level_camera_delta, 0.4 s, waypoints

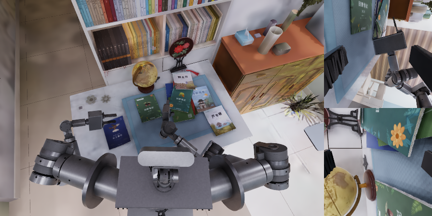R 77 1275 686, 14 40 90, 5 91 -41, 95. L -302 1198 549, 92 28 29, 24 -95 19, 68. Camera 1358, 2 88 47, 100 -2 0

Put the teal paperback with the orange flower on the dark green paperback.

R503509518500500500501 L500500500500500500499
